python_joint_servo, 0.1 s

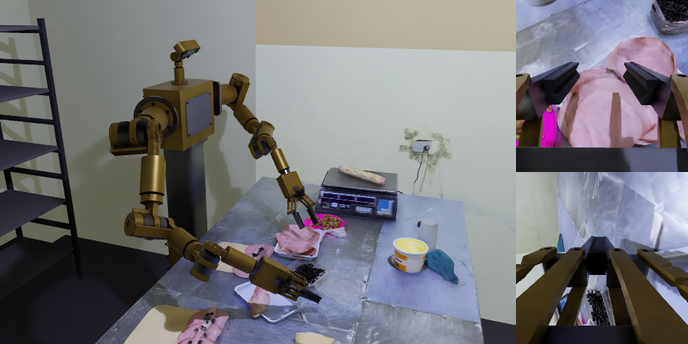R joints -85 51 130 -60 77 68 16, 693 -544 53, 73 41 -54, -47 -27 -84, 0. L joints 23 113 -9 -37 -31 56 -53, 567 -126 89, 54 -36 -76, -55 -84 0, 61. Camera 932 -1743 914, -32 88 -34, 94 34 0
right.servo_j([-1.475, 0.893, 2.270, -1.047, 1.347, 1.181, 0.275])
right.gripper.move(0.000)
left.servo_j([0.408, 1.968, -0.157, -0.639, -0.545, 0.980, -0.919])
left.gripper.move(0.061)

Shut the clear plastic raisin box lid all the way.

right.servo_j([-1.424, 0.926, 2.241, -0.936, 1.358, 1.132, 0.170])
left.servo_j([0.409, 1.970, -0.157, -0.634, -0.550, 0.981, -0.914])
left.gripper.move(0.060)
